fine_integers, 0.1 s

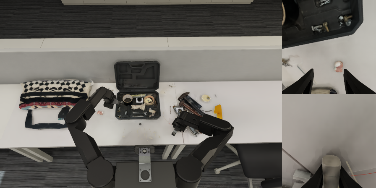R 390 -283 6, 0 0 -100, 60 80 0, 22. L 543 236 132, 12 3 -99, -96 26 -11, 46. Camera -128 25 1306, 55 -2 -84, -2 -100 1
38988,-28275,550,10002,29746,28,2202,54326,23638,13227,-18458,24060,-766,4588

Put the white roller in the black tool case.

39075,-28216,429,9992,29714,13,0,54075,29338,10893,-18858,23868,-736,4898
